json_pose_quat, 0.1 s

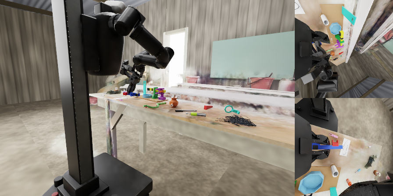R 331 104 65, 3 50 -87, 100 5 6, 18. L 416 112 215, 24 -90 -38, -43 -44 79, 45. Camera -577 -840 258, 76 62 -18, 63 -77 0
{"right": {"position": [0.331, 0.104, 0.065], "rotation": [0.165, -0.659, -0.707, -0.198], "gripper": 0.018}, "left": {"position": [0.416, 0.112, 0.215], "rotation": [0.513, 0.821, -0.121, 0.220], "gripper": 0.045}}

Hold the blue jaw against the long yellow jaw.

{"right": {"position": [0.333, 0.097, 0.073], "rotation": [0.149, -0.597, -0.764, -0.196], "gripper": 0.004}, "left": {"rotation": [0.514, 0.820, -0.122, 0.220], "gripper": 0.046}}
